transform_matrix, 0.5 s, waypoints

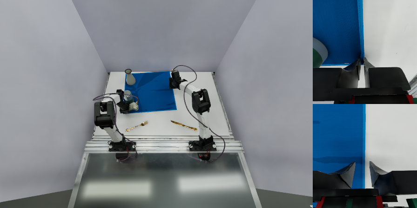R 549 -116 53, 68 7 -73, 9 -100 -1, 40. L 290 311 16, 1 -28 -96, -100 -8 1, 8. Camera -181 43 972, 50 0 -86, 0 -100 0
right matrix: 0.727 0.087 0.681 0.549 0.057 -0.996 0.067 -0.116 0.684 -0.010 -0.729 0.053; gripper: 0.040
left matrix: 0.079 -0.997 0.013 0.290 -0.958 -0.080 -0.276 0.311 0.276 0.010 -0.961 0.016; gripper: 0.008

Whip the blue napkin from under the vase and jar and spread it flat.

right matrix: 0.754 0.087 0.651 0.545 0.066 -0.996 0.057 -0.119 0.653 -0.001 -0.757 0.019
left matrix: 0.078 -0.997 0.013 0.290 -0.958 -0.079 -0.276 0.312 0.276 0.009 -0.961 0.016; gripper: 0.000
